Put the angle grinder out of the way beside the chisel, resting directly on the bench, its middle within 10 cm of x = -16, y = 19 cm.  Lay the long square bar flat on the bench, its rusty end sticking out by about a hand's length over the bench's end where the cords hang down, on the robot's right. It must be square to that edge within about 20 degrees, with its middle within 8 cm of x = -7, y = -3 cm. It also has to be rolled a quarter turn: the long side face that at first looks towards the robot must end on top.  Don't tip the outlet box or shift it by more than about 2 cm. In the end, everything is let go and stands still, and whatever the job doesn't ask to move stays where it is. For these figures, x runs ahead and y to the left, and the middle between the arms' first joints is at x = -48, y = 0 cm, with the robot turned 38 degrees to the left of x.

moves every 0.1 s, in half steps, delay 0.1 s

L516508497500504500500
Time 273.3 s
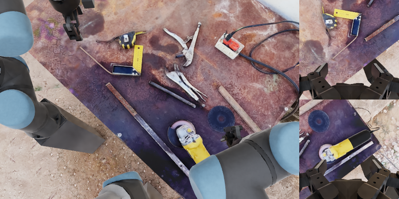C574 R553657254498600497513498401085 L446652351500600501510501401085

L556530483500516500500
L612562458500532500500
L660598422498548501500
L684628382498560501500
L684650340500568503500
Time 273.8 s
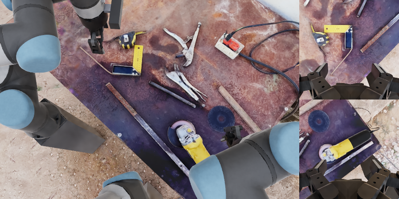C574 R553657254498600497513498401085 L467663342501600501489501401085

L662662306500572503500
L627664286500572503500
L584654286498568501500
L546636306500560503500
L518608347500546503500
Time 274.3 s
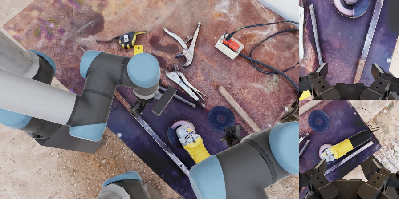C574 R553657254498600497513498401085 L498697298501600500439500421085

L501570404501528502500
L496532459500512500500
L495512491
L496506501
L496506501
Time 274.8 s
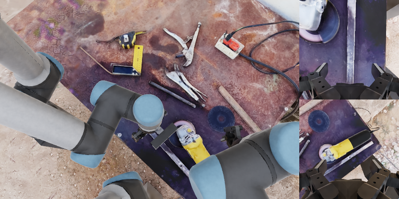C574 R553657254498600497513498401085 L500709281501600500426500432085

L496504501
L496504501
L497502503
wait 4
L499512498501500502460
L499522498501500502460
L499530498500500500460
L499528498500498500472
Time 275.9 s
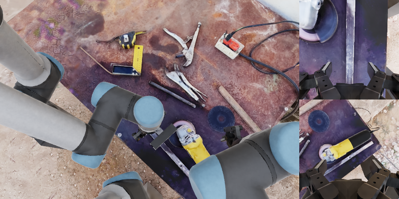C574 R553657254498600497513498401085 L499711281500600500426500432062

L499528498500498500487
L500528500
L501530502
L501530502
L500528500
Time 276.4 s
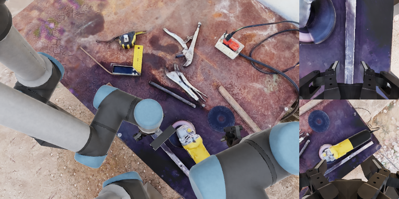C574 R553657254498600497513498401085 L499718281499600500427500432042

L500526500
L502520499
L503516500
L501506502
L501502502
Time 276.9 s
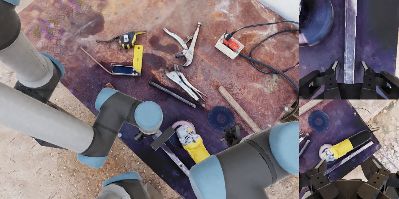C574 R553657254498600497513498401085 L499723281499600500427500432042

L500500500499500498460
L502500499499500498460
L500500500500500500460
L503498500500500500474
L501498502500500500481
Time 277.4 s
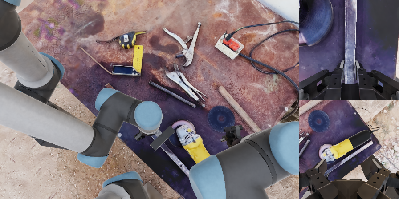C574 R553657254498600497513498401085 L499723281499600500427500432019

L503498500499500498481
L502500499500500500481
hold
hold
hold
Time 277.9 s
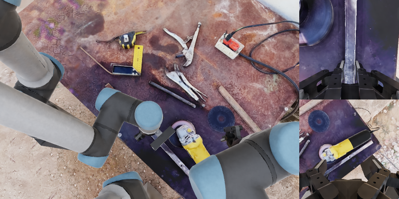C574 R553657254498600497513498401085 L499723281499600500427500432019

hold
L495466504
L491434511498500501490
L468410536492500507490
L446414557486500512490
L431418573483498514490
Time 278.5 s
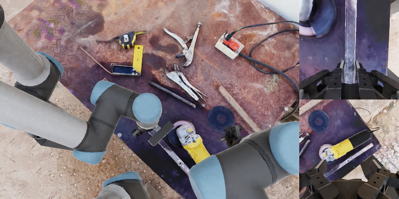C574 R553657254498600497513498401085 L496712285497600498427496432019

L432420575482496516490
L442424574481484514490
L452428573479474513490
L470442563481464509490
L482452555482462507490
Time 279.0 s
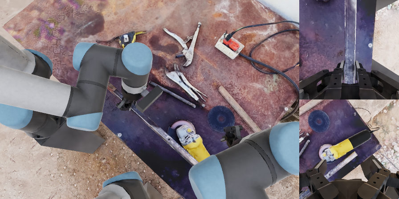C574 R553657254498600497513498401085 L482696301486597482436477426019

L493464543484460506490
L497468540484458506490
L500472537486458505490
L503472537486458505490
L502474536486458505490
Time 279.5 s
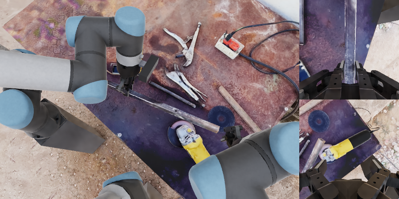C574 R553657254498600497513498401085 L480688311490594466464465414019

L502474536486458505490
L500474537486458505490
L503474537486458505490
L503474537486456502490
L503474537486456502490
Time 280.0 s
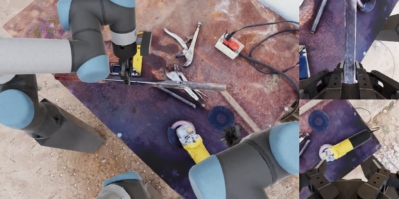C574 R553657254498600497513498401085 L481683320500589454494454411019

L502474538486458499490
L502474538486458499490
L503474537486458496490
L503472537488458495490
L502472536488458492490
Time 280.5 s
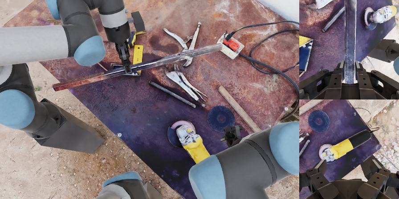C574 R553657254498600497513498401085 L481677328518584448523445420019

L500474537488458492490
L500474537486458491490
L502474538486458491490
L502472538488458489490
L502472538488458492490
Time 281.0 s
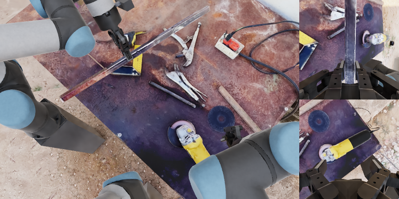C574 R553657254498600497513498401085 L482671337540577450543436436019

L502472538489458491490
L502474536488458492490
L500474537488458489490
L500474537486458491490
L500474534489460491490
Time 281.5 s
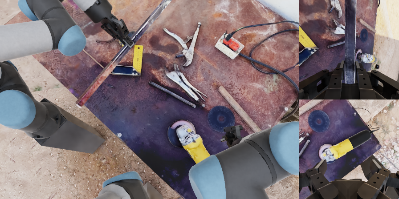C574 R553657254498600497513498401085 L482666346560569460556428459019

L501478531491466492490
L500486518495480494490
L499494508497492497490
hold
hold
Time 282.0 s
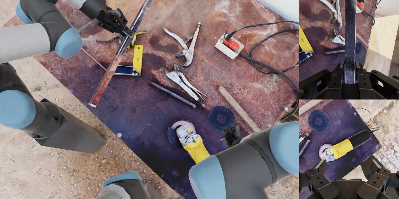C574 R553657254498600497513498401085 L482662351570564469558423474019

hold
R500504500500502500500
R500516503500510500500
R502532506503522500500
R502548509503536500500
R502562511504546502500
R499574511504552502500
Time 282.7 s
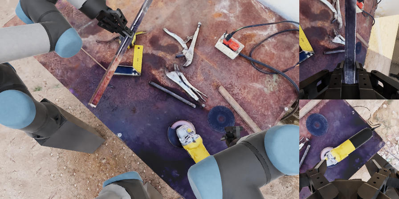C574 R553663255498600499498499400085 L482662351570564469558423474019

R495582512505558503500
R494586511505562503500
R489586509504564505500
R485584507504564505500
R481580506502562506500
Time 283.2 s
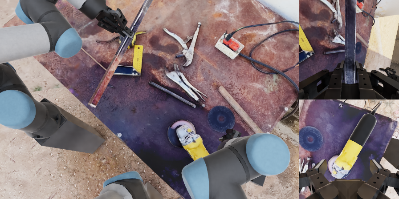C574 R551681257496600504453501412085 L482662351570564469558423474019

R480574504504558505500
R481566503502550506500
R483554502503542503500
R486540502501532504500
R490524501501522502500
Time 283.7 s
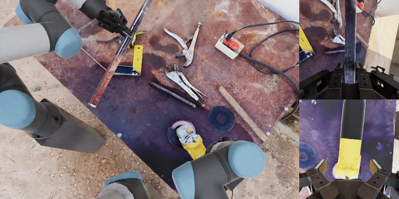C574 R547697258494600508422500438085 L482662351570564469558423474019

R496510501501510502500
hold
hold
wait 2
R503510500
R503522500
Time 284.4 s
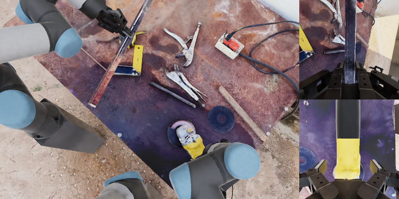C574 R546699258494599509418500443085 L482662351570564469558423474019

R500530500
R500530500
R500530500
R500532500
R500532500
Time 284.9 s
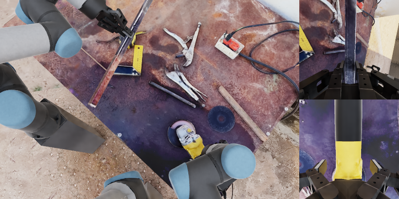C574 R546705258494599509418500443085 L482662351570564469558423474019

R500532500
R500532500
R500532500
R500530500
R500530500
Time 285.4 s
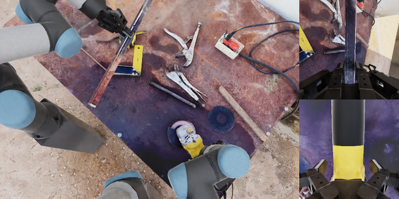C574 R546712258494599509418500443085 L482662351570564469558423474019

R500524500
R500518500
R500508500500500500461
R500504500500500500461
R500502500500500500463
